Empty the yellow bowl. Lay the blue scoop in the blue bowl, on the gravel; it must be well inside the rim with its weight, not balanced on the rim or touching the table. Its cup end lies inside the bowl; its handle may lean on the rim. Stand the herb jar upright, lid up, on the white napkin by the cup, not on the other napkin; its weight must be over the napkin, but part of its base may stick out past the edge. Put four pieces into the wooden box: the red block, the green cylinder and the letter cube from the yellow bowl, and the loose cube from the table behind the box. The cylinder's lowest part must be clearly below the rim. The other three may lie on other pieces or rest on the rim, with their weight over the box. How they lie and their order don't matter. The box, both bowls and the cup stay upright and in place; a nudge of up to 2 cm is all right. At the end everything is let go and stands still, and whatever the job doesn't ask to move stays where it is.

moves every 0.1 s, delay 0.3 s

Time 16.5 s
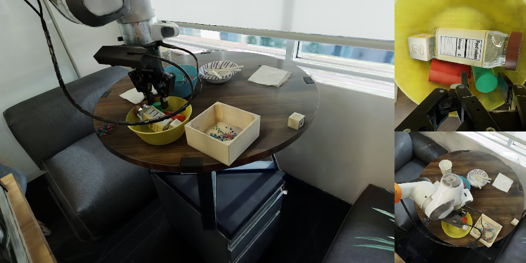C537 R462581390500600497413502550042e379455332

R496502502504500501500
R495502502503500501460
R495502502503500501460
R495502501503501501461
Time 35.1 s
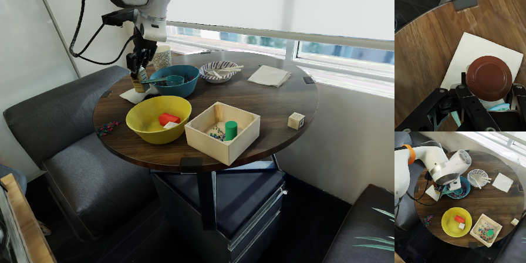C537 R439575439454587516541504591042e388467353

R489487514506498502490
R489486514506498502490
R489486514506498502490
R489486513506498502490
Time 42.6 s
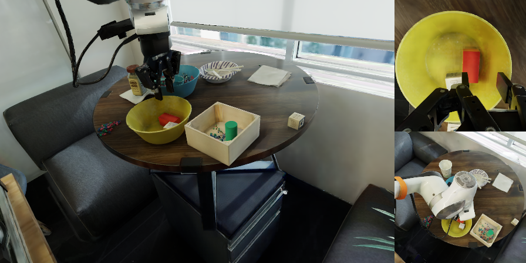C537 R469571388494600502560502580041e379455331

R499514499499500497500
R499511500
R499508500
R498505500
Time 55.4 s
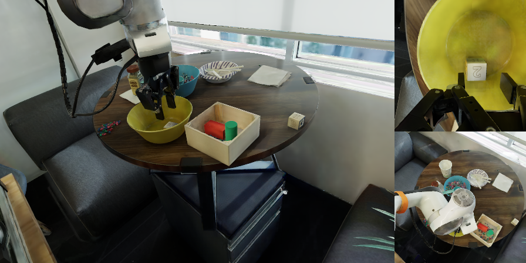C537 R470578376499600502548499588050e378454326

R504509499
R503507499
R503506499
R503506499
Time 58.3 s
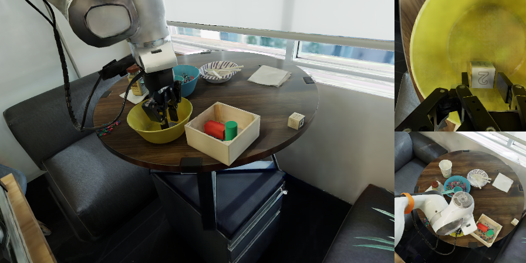C537 R471587375500600498545502589041e382456331

R499511503503498501500
R499512504503498501500
R499510504503498501500
R499508504503498501500
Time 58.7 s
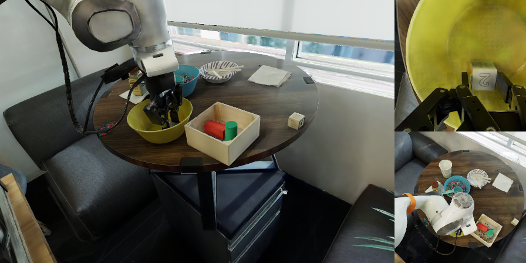C537 R471588375500600497545502589041e383456332

R499505504503499501500
R499504505504499500500
R499503505504499500500
R498503505504499501460
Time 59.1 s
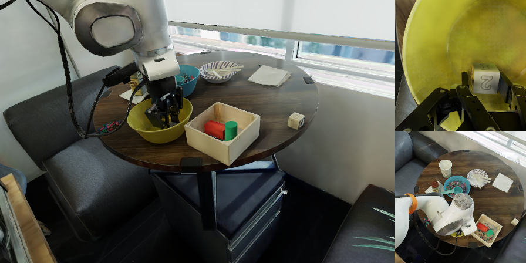C537 R471591374500600497544503590041e384457333

R497503503503499501460
R497502501502499501461
R498502500501499500470
R498502500500500500471
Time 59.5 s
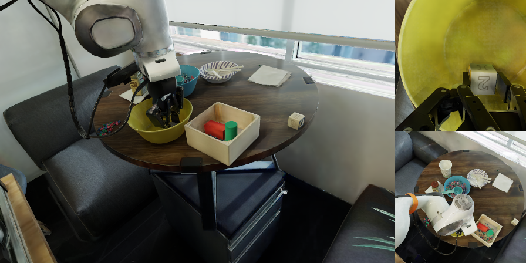C537 R472591375500600499544501590034e384457334

R498502500500500500471
R498502500
R498502500
R498502500
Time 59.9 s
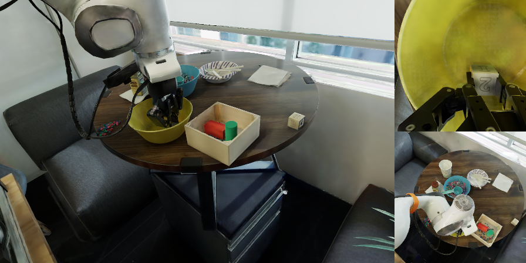C537 R472591376500600500543500590029e384457334

R498502500
R498502499
R498502499
R498502499
R498502499
R498502499
R498502499
R498502499
R498502499
R498488499
R498475499
R498458499500492500490
R497443498500483500490
R499435495499473501490
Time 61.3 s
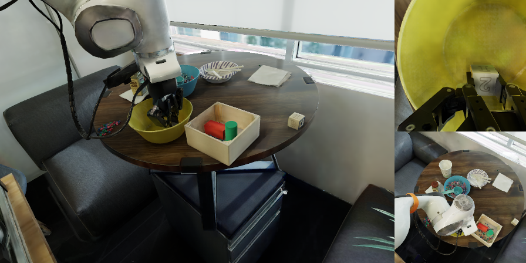C537 R472591376500600500543500590029e384457333

R501433491498466501490
R510442484497463501490
R519452478496461500490
R531468471496460500490
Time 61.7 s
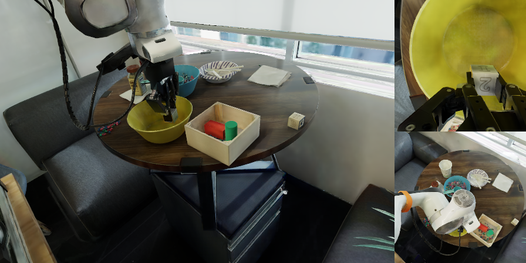C537 R472579378501600503527497596029e380455328

R541480467495460500490
R548490464495460501490
R552496465495460501490
R549506470496460502490
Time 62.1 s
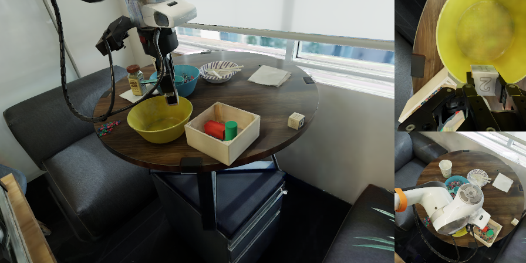C537 R476567375501600504493496600029e377453324

R544514475496461502490
R533523482496466502490
R524529488497471502490
R516521494498481502490
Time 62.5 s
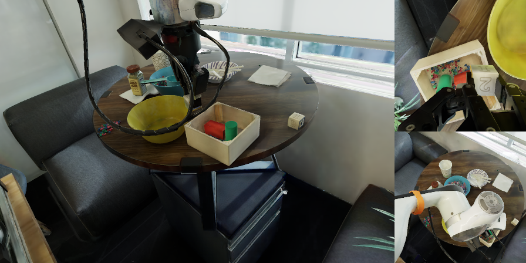C537 R489565365502600503454499589029e382455326

R512510498499490500490
R510500501499495500490
R508494502
R507492501
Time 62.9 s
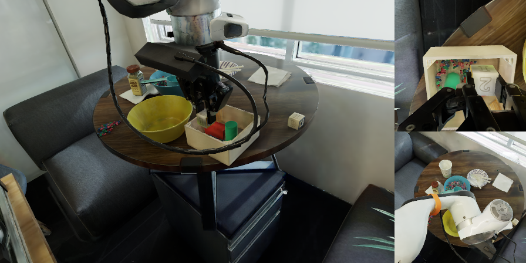C537 R496575360499600501428499569029e390459331

R506493500
R505503499
R503514498
R502523497
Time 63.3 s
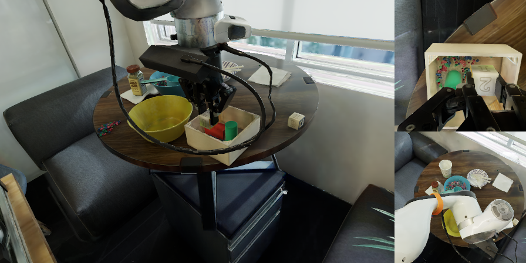C537 R497575360500600501426500567029e392460332

R503528498
R505529498
R505528499
R504524499
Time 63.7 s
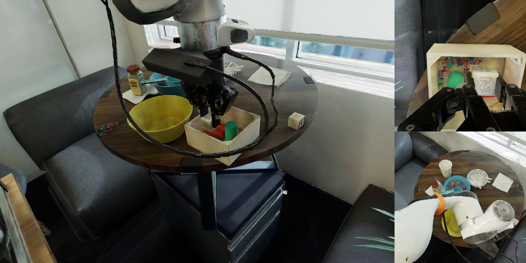C537 R498578359499600500425499567029e393461333

R503520500
R502513500
R501507501
R501502501500501498514
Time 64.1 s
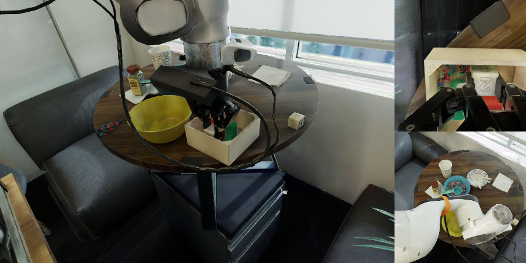C537 R498586359499600500425499567029e397464335

R500500501501501498510
R500500500501501498510
hold
R498501500
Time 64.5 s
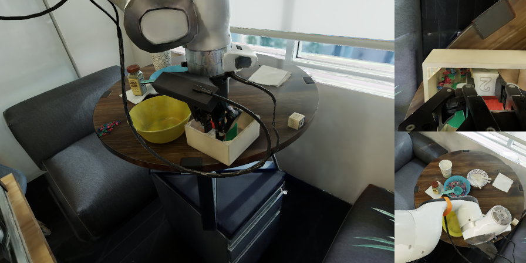C537 R499588359499600499425499567032e398465336

R497501500
R497500500
R497499500
R498498500
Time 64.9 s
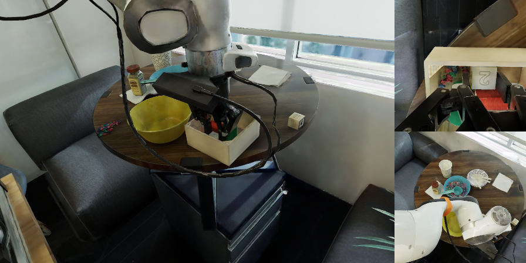C537 R500588359500600500426500567039e398465336

R498497500
R498497500
R499498500
R499499500
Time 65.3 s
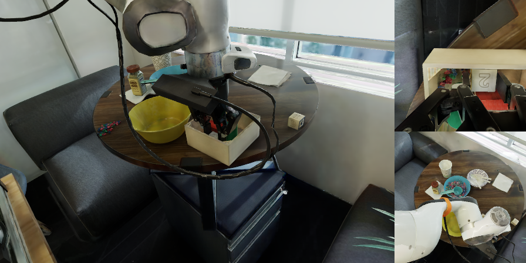C537 R499589359500600500426500567039e398465336

hold
hold
hold
R500487500
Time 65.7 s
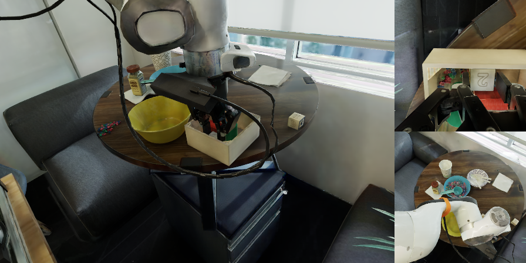C537 R499588359501600501426500567039e397464335

R500474500
R501458500500500500500
R500446499501500499500
R514442500504501496511
R529442499506502493511
R548459500508502492509
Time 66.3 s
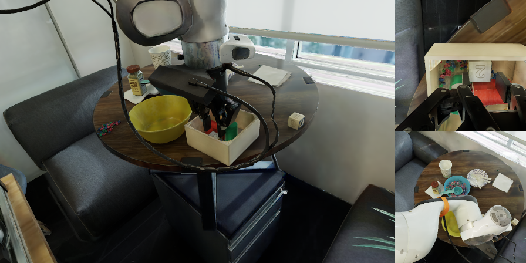C537 R500582360502600503426500568039e395462333

R562477502509502492500
R573494506509501492500
R583505509508500491500
R587515513508500491500
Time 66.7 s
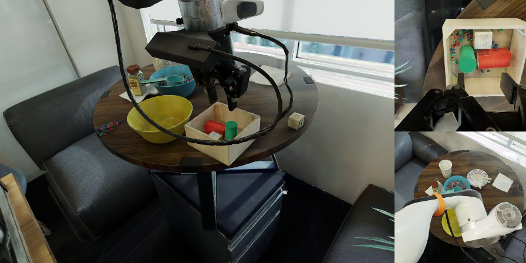C537 R507565361511599511429500570050e392460330

R589520515508500490500
R578529517508499490500
R568536518507499490500
R550539518505498493500
